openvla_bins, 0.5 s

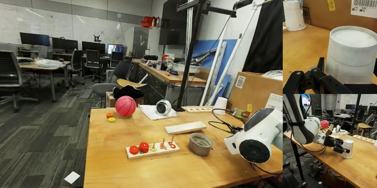R 524 187 670, 59 5 80, 76 28 -58, 75. Camera 387, 11 -94 -32

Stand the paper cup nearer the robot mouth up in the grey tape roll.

133 83 114 128 128 128 233
